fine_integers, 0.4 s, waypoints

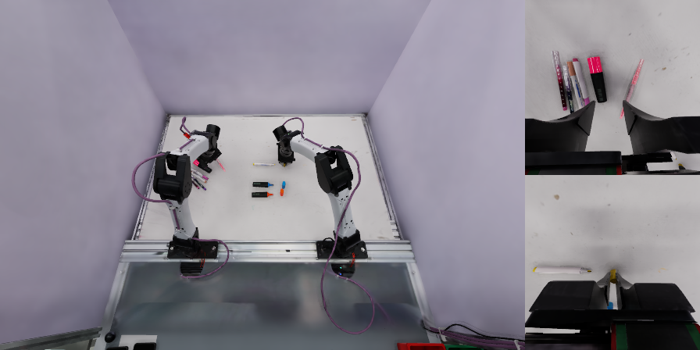R 417 -89 23, 33 0 -94, 0 -100 0, 12. L 405 279 57, 29 39 -87, 76 -65 -3, 55. Camera -170 9 975, 48 1 -88, 0 -100 -1
41678,-8929,2301,-30946,-31,-5212,1172,40505,27948,5701,-25769,-11696,-6446,5513

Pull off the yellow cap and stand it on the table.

41482,-9150,2011,-31016,23,-5018,0,41319,29914,6204,-24224,-13621,-8214,5454
